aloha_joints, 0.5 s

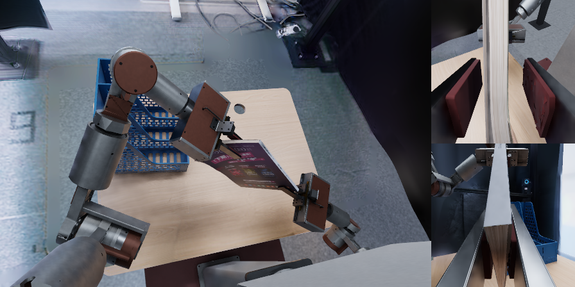R joints 75 -91 -87 -66 122 84 -135, 254 -125 224, 47 81 35, 87 -50 0, 7. L joints -112 -97 120 -104 -68 105 56, 340 30 345, -43 -74 -51, -86 50 0, 30. Camera 134 250 923, 35 -27 -90, -21 -96 20
[-1.953, -1.702, 2.090, -1.819, -1.192, 1.831, 0.974, 0.36, 1.316, -1.584, -1.519, -1.148, 2.136, 1.461, -2.363, 0.08]

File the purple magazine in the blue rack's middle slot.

[-1.965, -1.671, 2.122, -1.817, -1.217, 1.787, 0.963, 0.00, 1.316, -1.584, -1.520, -1.148, 2.136, 1.461, -2.365, 0.00]
